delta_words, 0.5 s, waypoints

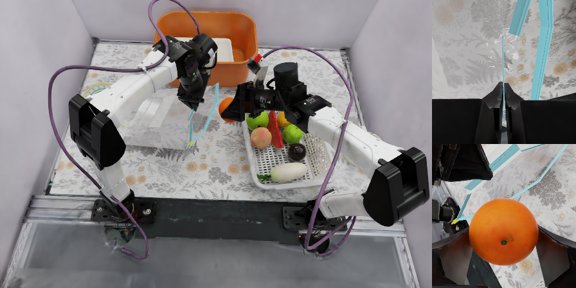R 58 643 446, -83 42 36, 55 54 64, 73. L -51 667 477, 14 95 29, 94 -4 -33, 2. Camera 853, 2 89 46, 100 -2 0

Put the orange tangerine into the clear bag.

R left 38 down 16 away 9 tipaway 0 close 40 L right 0 close 1
